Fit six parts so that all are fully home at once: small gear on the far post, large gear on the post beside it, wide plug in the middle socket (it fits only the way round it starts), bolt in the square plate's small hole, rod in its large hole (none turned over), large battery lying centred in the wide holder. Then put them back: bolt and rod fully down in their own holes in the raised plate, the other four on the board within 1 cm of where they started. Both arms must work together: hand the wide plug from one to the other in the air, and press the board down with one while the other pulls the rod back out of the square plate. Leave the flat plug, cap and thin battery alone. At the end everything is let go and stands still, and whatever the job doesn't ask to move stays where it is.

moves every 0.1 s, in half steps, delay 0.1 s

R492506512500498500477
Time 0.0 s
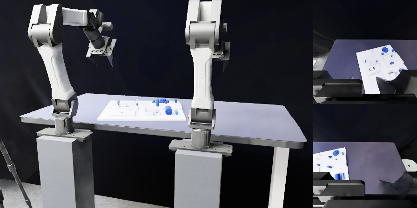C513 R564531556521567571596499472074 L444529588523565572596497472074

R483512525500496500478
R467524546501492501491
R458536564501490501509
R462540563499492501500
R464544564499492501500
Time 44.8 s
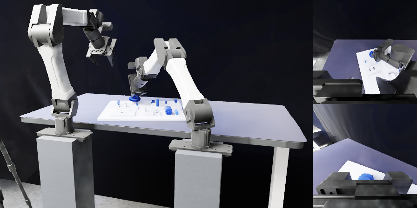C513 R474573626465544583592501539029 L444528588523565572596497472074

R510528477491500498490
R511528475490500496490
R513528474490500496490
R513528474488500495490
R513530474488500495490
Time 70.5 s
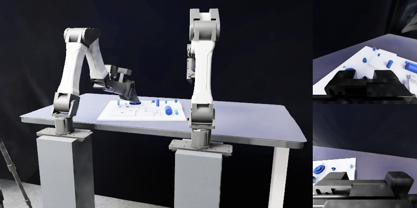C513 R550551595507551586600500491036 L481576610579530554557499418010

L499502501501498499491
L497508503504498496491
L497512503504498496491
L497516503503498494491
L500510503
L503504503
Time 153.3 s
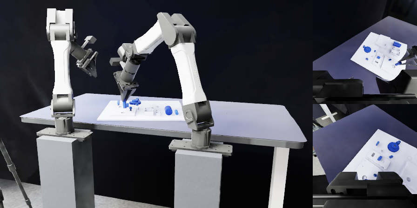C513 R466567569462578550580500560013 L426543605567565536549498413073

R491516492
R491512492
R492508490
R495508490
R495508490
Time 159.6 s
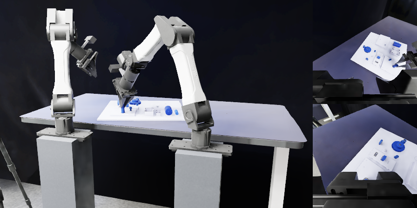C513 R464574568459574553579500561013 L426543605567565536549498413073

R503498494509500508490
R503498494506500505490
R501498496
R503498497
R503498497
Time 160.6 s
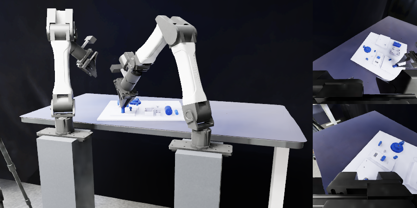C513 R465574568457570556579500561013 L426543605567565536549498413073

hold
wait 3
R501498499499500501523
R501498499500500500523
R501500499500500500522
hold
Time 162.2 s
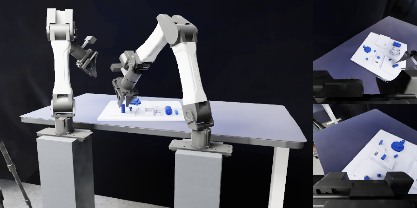C513 R465569567457572554579501562036 L426543605567565536549498413073

R571434510484526494514
R581480503478526491507
R592512494470530486500
R593518490467530486500
R573506493474526490500
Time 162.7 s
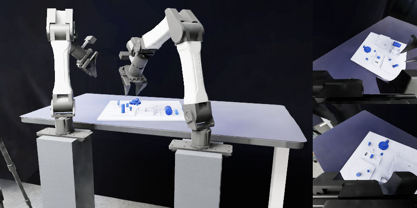C513 R478561568467579552587504549050 L426543605567565536549498413073

R578500500475528491500
R582502501474530490500
R572502501475526491500
R578506503474528490500
R582514499470530489500
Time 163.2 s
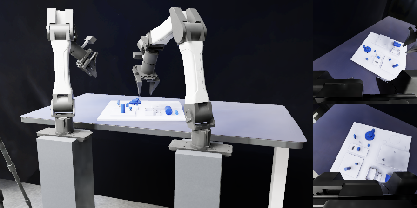C513 R492558569478586547594506533050 L426543605567565536549498413073

R571520496470526489500
R579524496468528487500
R583522494467528486500
R569520495473524489500
R565526497474524490500
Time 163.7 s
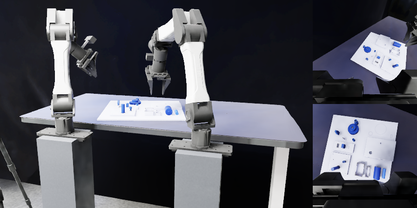C513 R507559570490593536599504515050 L426543605567565536549498413073

R556532494475520491500
R551534497478518491500
R537540501484512494500
R524540503490508496500
R512538505494504497500
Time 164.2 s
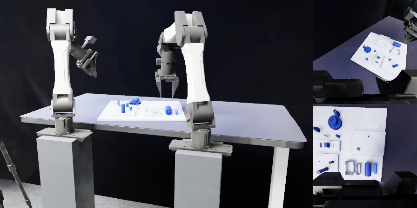C513 R515562568496596528600502506050 L426543605567565536549498413073

R509542505494504497500
R510544507494504497500
R508538510
R509538511
R509540511
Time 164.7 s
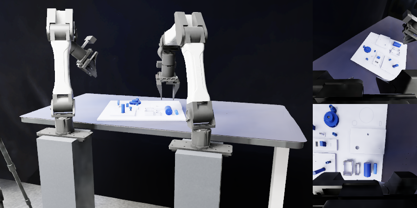C513 R516565568497596526600502506050 L426543605567565536549498413073

R509540511
R508538510
R508532510
R508528510
R506526508
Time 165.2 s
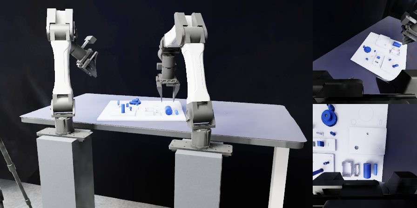C513 R516567568497596526600502505050 L426543605567565536549498413073

R507526507
R507526507
R506524505
R504514504
R503504503
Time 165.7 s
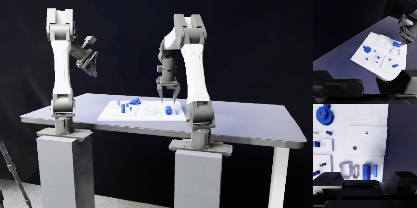C513 R517570569498597524600501504050 L426543605567565536549498413073

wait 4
R500506506
R501514511
R499520516
R499524516
R499520516
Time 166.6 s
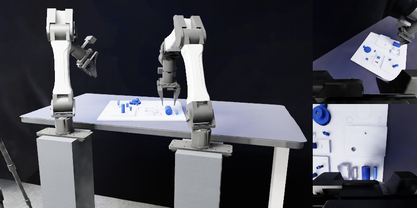C513 R517573570498597524600501504050 L426543605567565536549498413073

R498516514
R498514514
R498512511
R498514509
R499516507
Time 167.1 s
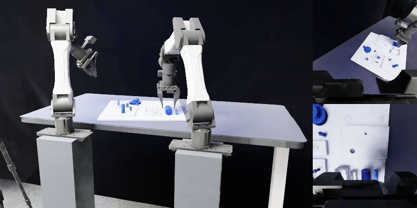C513 R517576572498597525600501503050 L426543605567565536549498413073

R500512503
R500510500
R501508499
R501508499
R501508499
R500508497
R500506497
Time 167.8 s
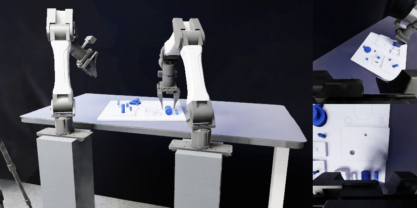C513 R517577573498597526600501503050 L426543605567565536549498413073

R500504497
hold
hold
hold
R499500499499498499479
R499500499499498499479
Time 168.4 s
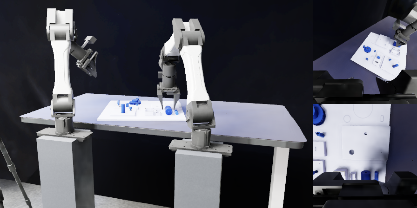C513 R517577572498597525600501503039 L426543605567565536549498413073

R499500499500500500491
hold
hold
hold
R499498499500500500469
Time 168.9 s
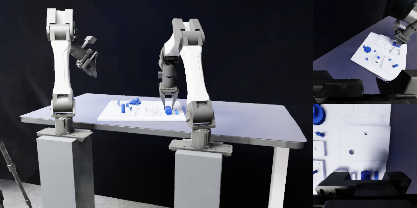C513 R517577572498597525600501504031 L426543605567565536549498413073

R499498499500500500469
R500498500500500500472
R500498500500500500473
R500498500500500500473
R499488499
R499476499
R496448499
R493418499
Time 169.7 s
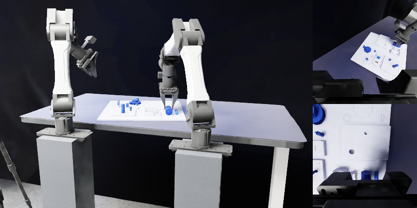C513 R517577571499597523600501504028 L426543605567565536549498413073

R463418505497502500490
R438432500493504502490
R422458491486504501490
R420490479479506500490
R435504474477508498490
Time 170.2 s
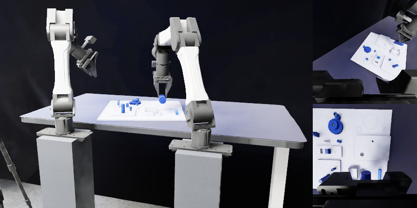C513 R506565574497598522600502505028 L426543605567565536549498413073

R451502477480510498490
R462494485487508499490
R467494492492508500490
R471498493494506500490
R474504496494506500490
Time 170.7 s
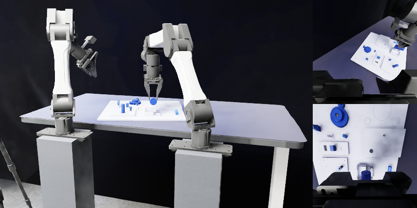C513 R498566572499599513600500502028 L426543605567565536549498413073

R477506496
R477504498
R480504501
R483506504
R488508505
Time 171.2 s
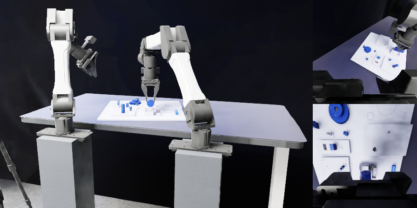C513 R496569571500599510600500501028 L426543605567565536549498413073

R489506506
R489506506
R490506505
R490506505
R492504503
R492504503
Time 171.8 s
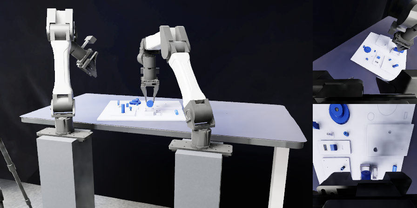C513 R495569571500599511600500500028 L426543605567565536549498413073

R493502502
hold
hold
hold
hold
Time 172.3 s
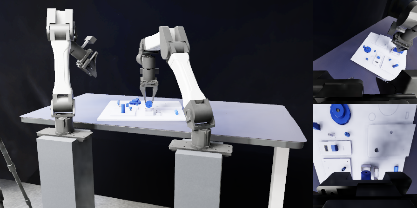C513 R494570572500599512600500500028 L426543605567565536549498413073

R503502500
R504506501497502500490
R504508501
R507510501
R506508503
R503506503
R503510503
R503512500
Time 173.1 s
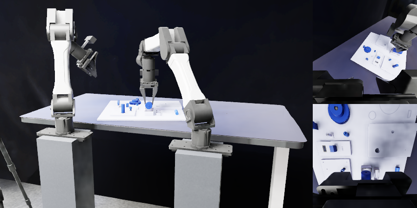C513 R494571572500599511600500500028 L426543605567565536549498413073

R503510500
R503506500
R504502504
R505502507
R503502508
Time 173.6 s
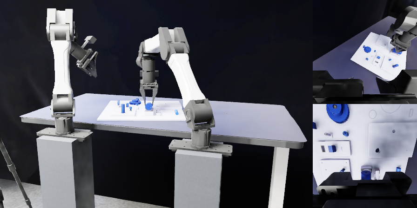C513 R494573572500599510600500500028 L426543605567565536549498413073

R502500510
R502494513
R503492511
R505490510
R503490508
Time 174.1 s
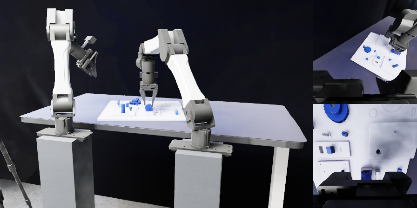C513 R494574573501600510600499500028 L426543605567565536549498413073

R503490508
R503490508
R503490508
R503492506
R506494503
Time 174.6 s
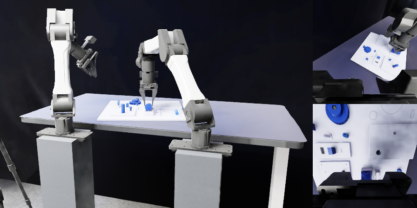C513 R494573573500599510600500500028 L426543605567565536549498413073

R506498503
R504498501
R503498503
R501498501
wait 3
R499500501506500500490
R499502501508500500490
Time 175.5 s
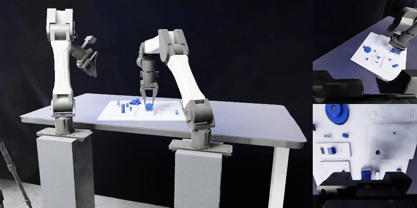C513 R494573573500600510600500499028 L426543605567565536549498413073

R497504500511500499490
R496496502516500501490
R493484502520500502490
R493486502521500500490
R494490503520500499490
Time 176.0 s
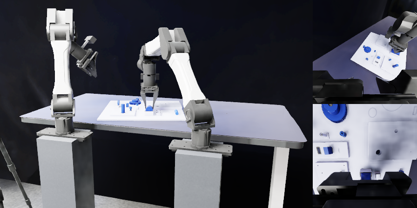C513 R495577573499599514600501499028 L426543605567565536549498413073

R496492504517502499490
R497492503513502498490
R497494503513502498490
R499496501511502497490
R499500501511502497490
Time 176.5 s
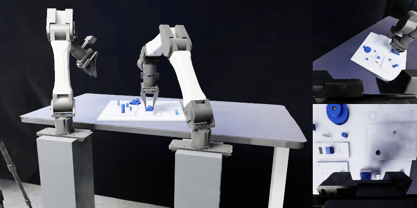C513 R495577573498598519600502500028 L426543605567565536549498413073

R499502501510502498490
R500504500510504498490
R500502500507504498490
R499502499506502497490
R499502499506502497490
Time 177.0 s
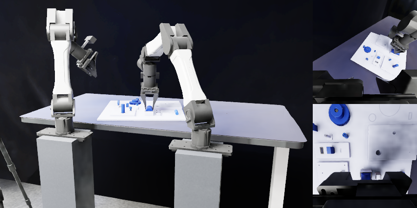C513 R495577573498598522600502500028 L426543605567565536549498413073

R499502499506502497490
R500502500506504497490
R500502500504504496490
hold
hold
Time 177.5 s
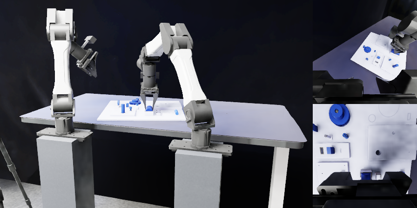C513 R495577573499597524600501500028 L426543605567565536549498413073

hold
hold
hold
R500498500499500501490 L510510495500498500460
R500496500497498503490 L518522492500494500460
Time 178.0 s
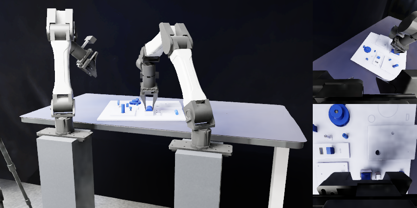C513 R495577573500597524600500499028 L426543605567565536549498413061

L533542487503488500460
R497496497496496504490 L546550488506484500468
R496496496496496504490 L544538496510484501489
R496496496496496504490 L540534509514482499500
R496496496496496504490 L538538515516478501506
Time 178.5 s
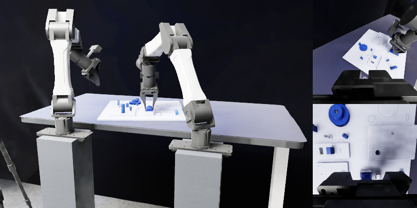C513 R495577573500597524600500499028 L435555599566565537553494416000

R497496497496496504490 L544548510516476501506
R497496497 L530528514513482501506
R497496497497498503523 L527526524514482499505
R499498499497498500523 L527530530517482499505
R499500499497498500522 L524534521513484501505
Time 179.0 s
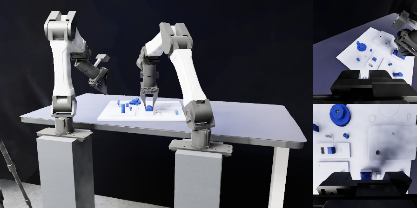C513 R494577572498597523600502500047 L443566597563564545560496420001

R500486500 L525538520508488500505
R503478497 L519534533511490499505
R504454496 L510532533508490500505
R505434494 L508534521504492501505
R505440491 L504522514503494500505
